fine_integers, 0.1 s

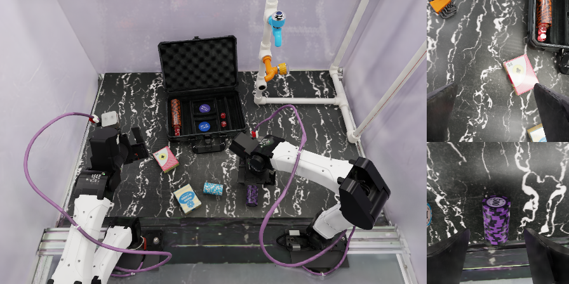R 175 -106 80, 23 -4 -97, -11 -99 2, 65. L 249 302 206, 84 9 -53, 19 -97 13, 91. Camera -177 18 954, 51 2 -86, 0 -100 -2
17544,-10649,7977,30840,-1700,3647,6536,24863,30226,20553,27101,3517,15073,9120

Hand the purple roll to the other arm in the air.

16628,-10461,8049,31026,-1859,3091,6648,24874,30226,20573,27097,3512,15084,9120
